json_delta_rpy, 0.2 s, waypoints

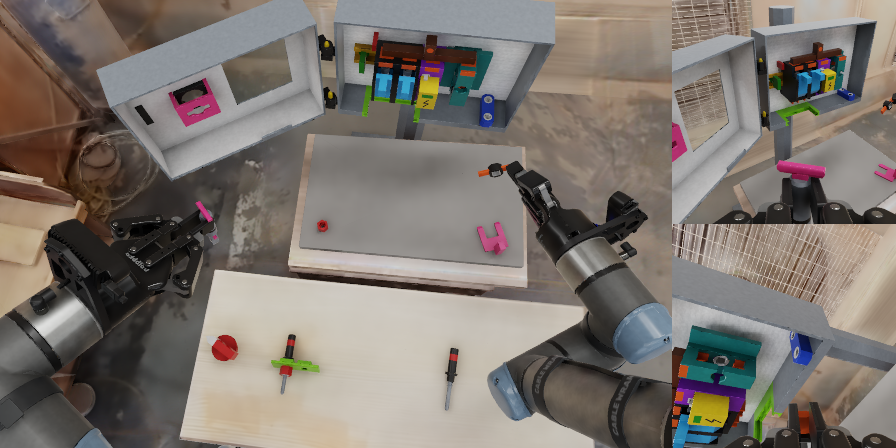R 611 -172 1069, 89 38 -27, -11 -39 -92, 11. L 449 281 1212, 74 -52 -41, -57 -82 1, 16. Camera 247 80 1769, 35 5 -94, 5 -100 -3

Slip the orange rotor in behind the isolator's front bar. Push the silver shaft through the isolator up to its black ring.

{"right": {"position": {"x": 41.6, "y": 22.8, "z": 42.7}, "rotation": {"roll": 18.1, "pitch": -6.6, "yaw": -17.8}, "grip": 0.00}, "left": {"position": {"x": 0.0, "y": 0.0, "z": 2.1}, "rotation": {"roll": 0.1, "pitch": -0.3, "yaw": -0.1}, "grip": 0.00}}
